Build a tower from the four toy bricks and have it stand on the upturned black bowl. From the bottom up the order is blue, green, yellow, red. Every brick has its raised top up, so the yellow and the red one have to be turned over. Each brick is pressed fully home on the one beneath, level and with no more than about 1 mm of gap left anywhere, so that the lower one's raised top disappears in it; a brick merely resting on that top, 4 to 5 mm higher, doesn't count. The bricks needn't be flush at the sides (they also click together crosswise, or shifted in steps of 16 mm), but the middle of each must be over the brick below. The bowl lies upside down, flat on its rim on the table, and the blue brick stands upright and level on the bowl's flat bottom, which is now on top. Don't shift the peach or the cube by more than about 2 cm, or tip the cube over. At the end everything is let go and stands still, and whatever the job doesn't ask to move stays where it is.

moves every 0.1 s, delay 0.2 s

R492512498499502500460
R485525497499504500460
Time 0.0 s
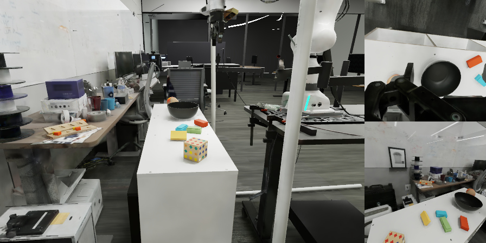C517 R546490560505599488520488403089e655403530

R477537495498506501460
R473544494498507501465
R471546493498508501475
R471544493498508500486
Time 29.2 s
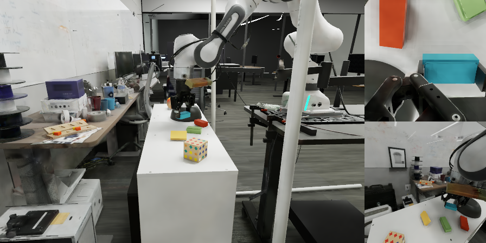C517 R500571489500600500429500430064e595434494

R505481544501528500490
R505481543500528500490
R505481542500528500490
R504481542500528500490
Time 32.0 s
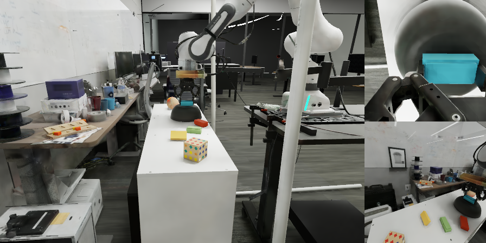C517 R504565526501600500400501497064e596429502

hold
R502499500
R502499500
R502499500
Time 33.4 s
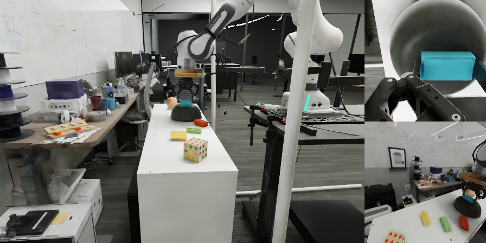C517 R502564526500600501400500497072e596429502

R517499456500472498500
R517506456500470498500
R514508458500469499500
R512508460501469500500
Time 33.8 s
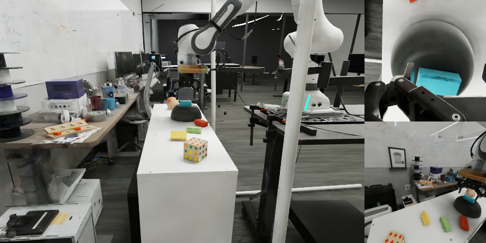C517 R503559514500600501403500475089e600426500

R510507461501469500500
R510507461501469500500
R509507461501469501500
R508508462501469501500
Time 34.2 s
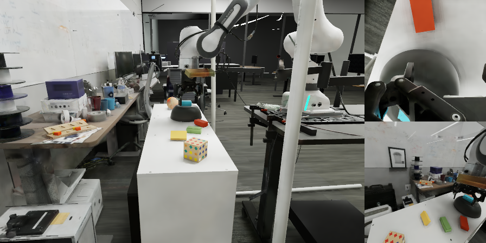C517 R506562502501600500412501452089e601426498

R508509462501469501500
R508510462501469501500
R507511464502470501500
R504510476502477501500
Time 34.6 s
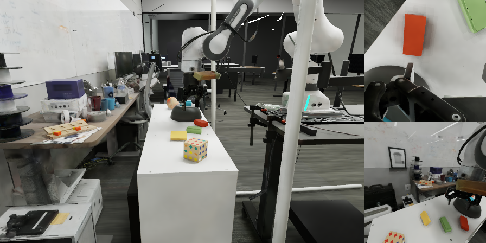C517 R508564487500600499433500426089e602426496

R502510480502479501500
R500509483502481501500
R499509484502482501500
R498508485502484501500
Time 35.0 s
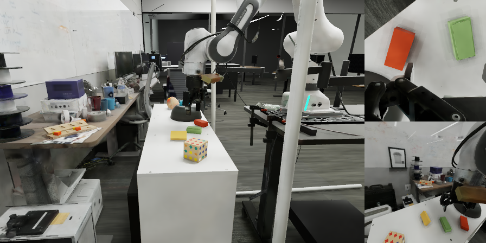C517 R511566477500600499451499413089e602427494

R496507490502488501500
R496506492502490501500
R496506494502491501500
R496506493502490501500
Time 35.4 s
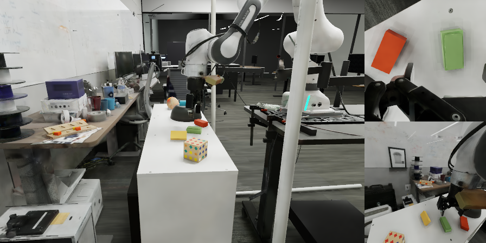C517 R512567472500600499462499408089e602428493

R496506493502490501500
R496506492502490501500
R496507492502491501500
R496506495502492501500
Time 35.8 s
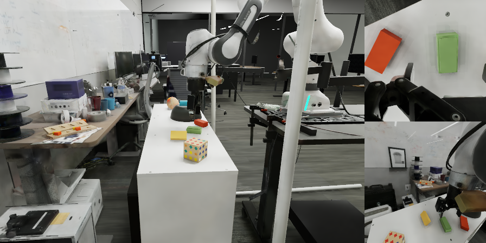C517 R512568470500600499467499406089e602428492

R496505498502494501500
R495505500502495501500
R495504501502496501500
R495504501502496501500
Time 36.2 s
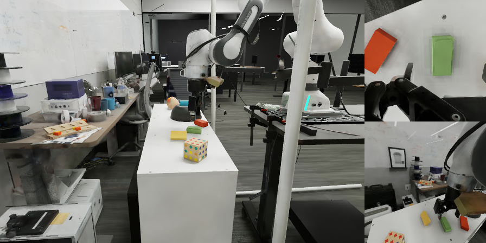C517 R513569467500600499472499404089e601429492

R496504501502497500500
R496504501
R497503501
R498502502
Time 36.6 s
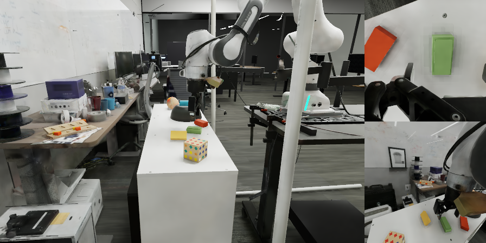C517 R512569467500600499473499404089e601429491

R500500502
R501499502
R501498501
R502498501
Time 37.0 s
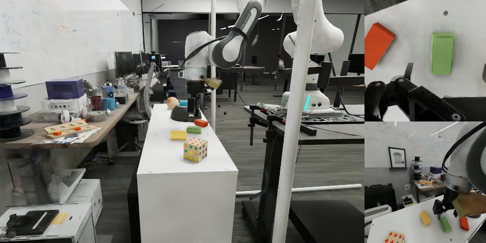C517 R511570468500600500475500403089e600430491

R502498501
R502499500
R502499500
R502499500
R502499500
R502499500
R501498500
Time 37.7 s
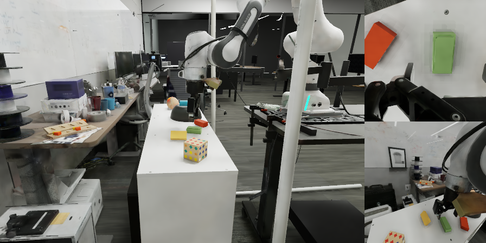C517 R511570468500600501475501403089e600430491

hold
hold
R502506500499500500469
R503514500499500500469
R503514500499500500473
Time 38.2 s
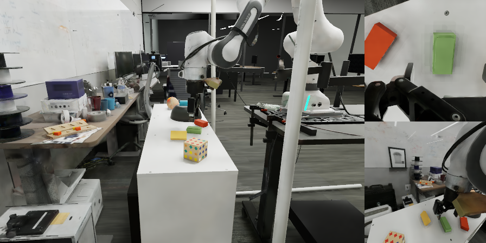C517 R511570468500600501475501403087e600431490

R502519500499500501483
R501521499499500501494
R499522498
R498519497
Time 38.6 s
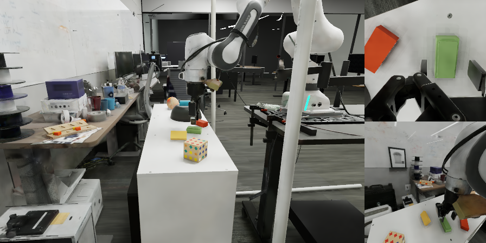C517 R512572469501600502475502403058e600431490

R496517496498500502500
R495516496498500502500
R494516496497500502500
R493517495497500503500
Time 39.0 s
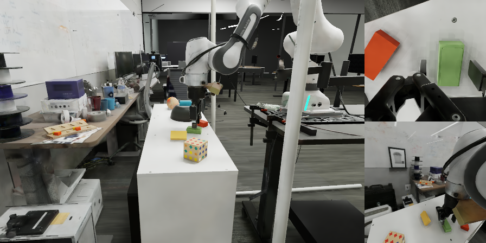C517 R513576469502600503475503403059e599433489

R493517495497501503500
R493515495497501502500
R494512495497501502500
R493509495497501502500
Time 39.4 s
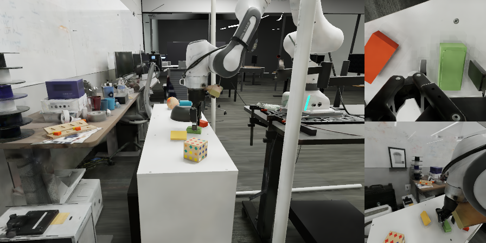C517 R513578469502600503476503403059e598434489

R493508495497501502500
R493507495497501502500
R494507496497501502500
R495507497497501502500
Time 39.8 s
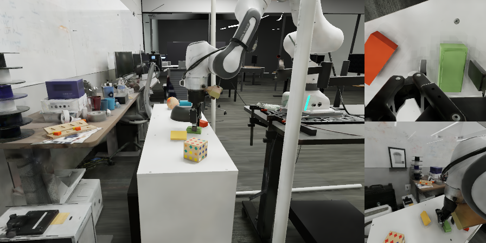C517 R513579469501600503476503403059e597435488

R497506498
R498503499
hold
hold
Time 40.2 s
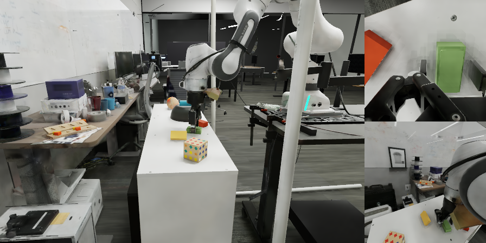C517 R512581468500600501474501403059e596436489

R500498499
hold
hold
R502499501
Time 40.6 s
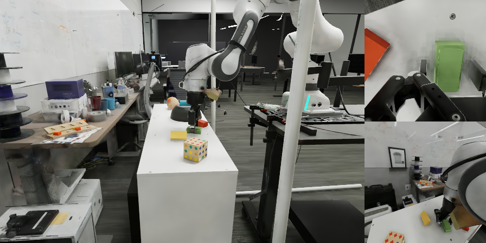C517 R511581468499600500475500403059e596436489

R502499501
R502499501
R502499501
R502499501
R502499501500500499460
R502499501500500499460
R502499501500500499460
R502499501500500499460
R502499501500500499466
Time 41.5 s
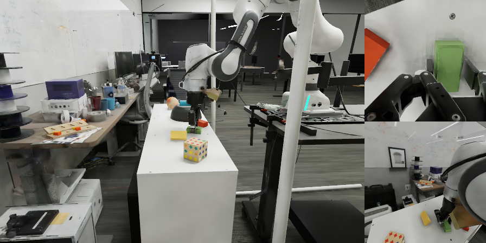C517 R511581468499600500475500403040e596436489

R502499501500500499468
R502499501500500499468
R502499501500500499468
R502499500
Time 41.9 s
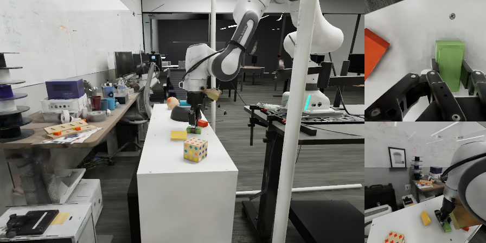C517 R511581468499600500475500403032e596436489

hold
hold
hold
hold
hold
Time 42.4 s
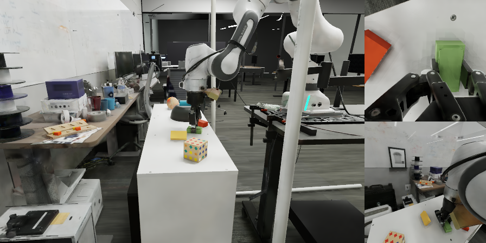C517 R512581468500600500475500403032e596436489

R499485502
R499470504500499501490
R497465518500497501490
R496465532501495501490
R497470544502494500490
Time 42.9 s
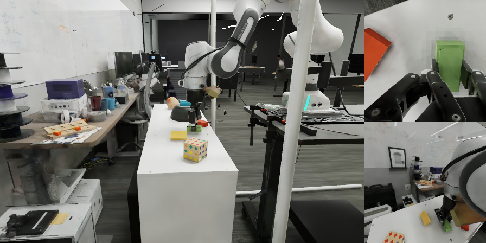C517 R511578468500600499475499403032e597434490

R497476550502494500490
R496479551502493500490
R496480549502493501490
R498486534502494501490
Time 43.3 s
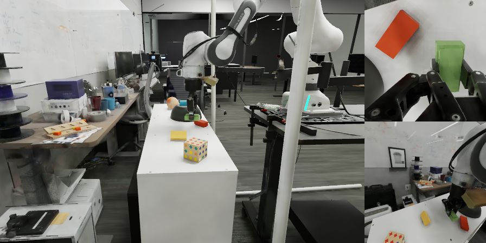C517 R509568479500600498479499402032e600429496

R498485533502494501490
R497484535503493501490
R496482542503493501490
R496486534503495500490
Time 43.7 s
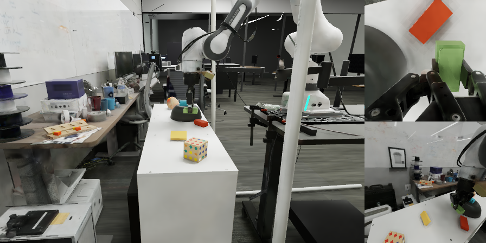C517 R508564490500600498485498401032e601425501

R496485536502495500490
R495484538502494501490
R494482543503493501490
R496486534503495501490
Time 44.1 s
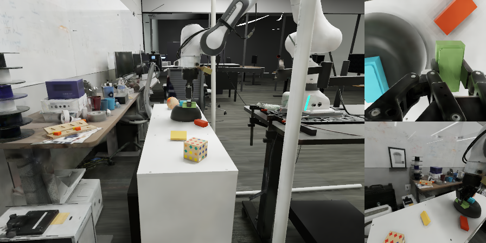C517 R507560499500600498489498401032e602423505

R496485535503494500490
R495484536503494500490
R494484538503494501490
R493485534503495501490
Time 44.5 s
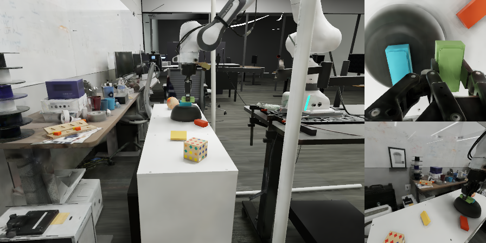C517 R506555510500600498494498400032e603421510

R493491531503495501490
R493497527503495500490
R493501524503496500490
R492503521503497500490
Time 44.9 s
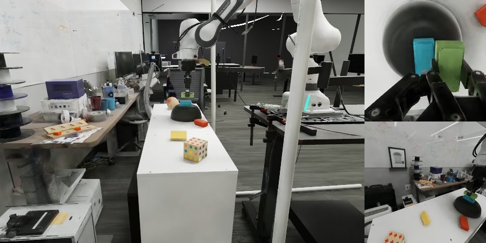C517 R505551520500600498499498400032e604420513

R492503516503497500490
R491506511503498500490
R491509507503498501490
R491512505503499501490
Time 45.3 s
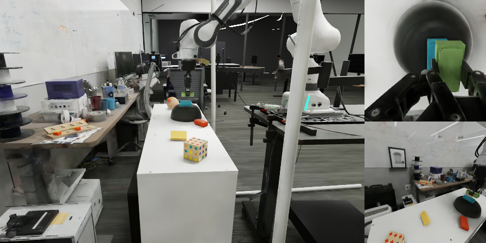C517 R505552524500600498501498400032e604420515

R491514505503499501490
R490516505
R489513504503500502490
R487510504502500502490
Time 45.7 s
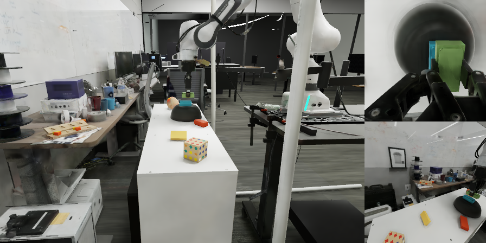C517 R506553525501600498502498400032e603420515

R486507504502500503490
R486506504502500503490
R486506503502500503490
R486506503502500503490
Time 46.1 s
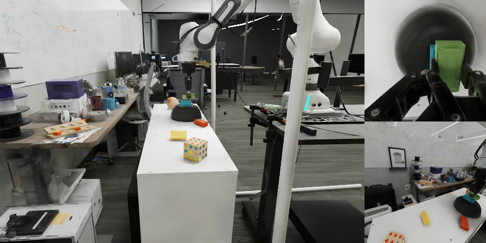C517 R507554525502600498502498400032e602421515

R488506503
R491505502
R495503502
R498501501
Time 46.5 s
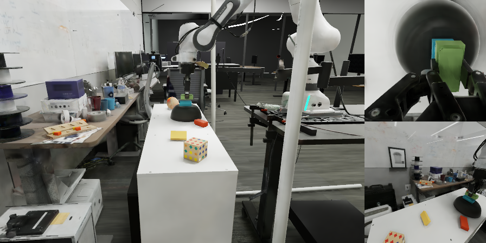C517 R504555526500600499503499400032e601422514

hold
R501498500
R501498500
R502498500
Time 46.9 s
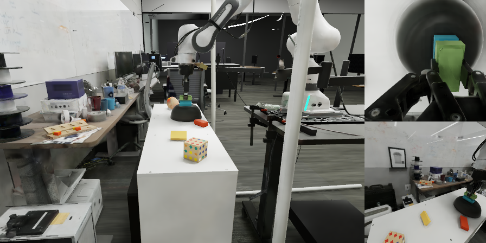C517 R503556526499600500503500400032e600423514

R502498500
R502498500
R502498500
R502498500
R502498500
R501499500
R501500500
R500502500
R500503500
R500504498
R500505496
R502505497
R504505500
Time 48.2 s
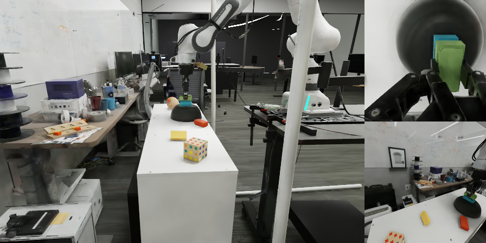C517 R503556526499600500502500400032e600423514

R504505503
R503505505
R500505506
R498505505
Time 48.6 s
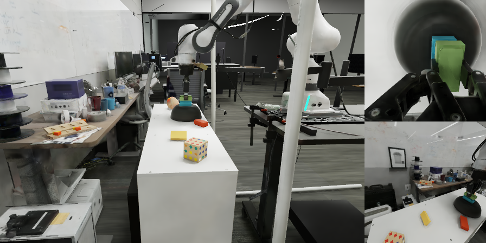C517 R503557525500600500502500400032e600423514

R497505502
R496505499
R497505497
R498505496
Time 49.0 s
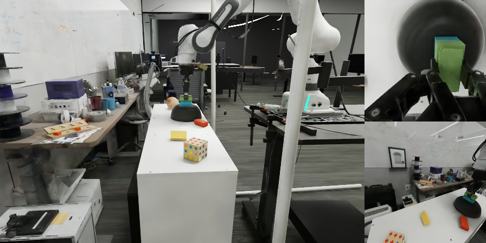C517 R503557526500600500502500400032e600423515

R500505498
R501505499
R501505502
R501506504
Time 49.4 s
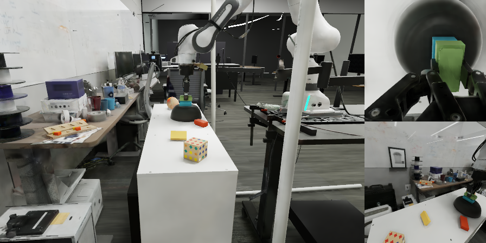C517 R503557525500600500502500400032e600423514

R500506504
R498506504
R497506502
R497506500
R498506500
R499506500
R499506500
R499506500
R499506500
R499506500
R499506500
R500505500
R500503500
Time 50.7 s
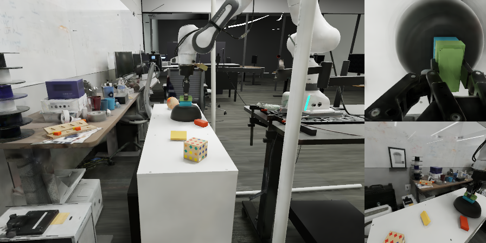C517 R503558526499600500502500400032e599423514

hold
hold
hold
hold
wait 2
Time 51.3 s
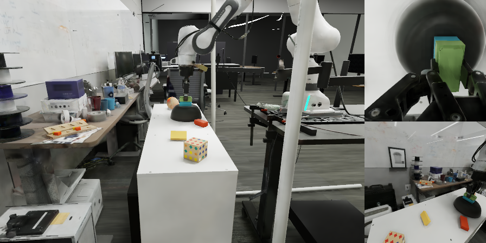C517 R503558526499600500502500400032e599424514

hold
R501503500
R502505500
R502507500
R503509500
R503510500
R503511500
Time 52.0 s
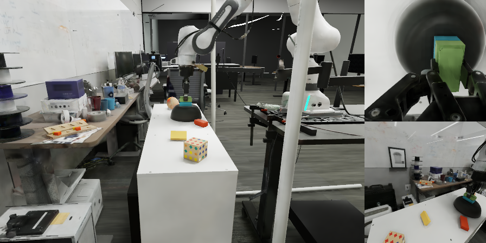C517 R503558526499600500503500400032e599424514

R503510500
R503507500
R503507500
R503507500
